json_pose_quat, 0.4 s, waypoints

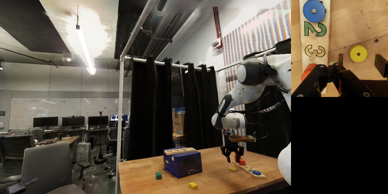R 477 -347 58, 1 1 -100, 43 90 1, 53. Camera -63 498 392, 91 -40 14, -39 -92 -4
{"arm": {"position": [0.477, -0.347, 0.058], "rotation": [0.002, 0.218, 0.976, 0.006], "gripper": 0.053}}

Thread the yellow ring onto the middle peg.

{"arm": {"position": [0.488, -0.347, 0.051], "rotation": [-0.002, 0.228, 0.974, 0.000], "gripper": 0.052}}
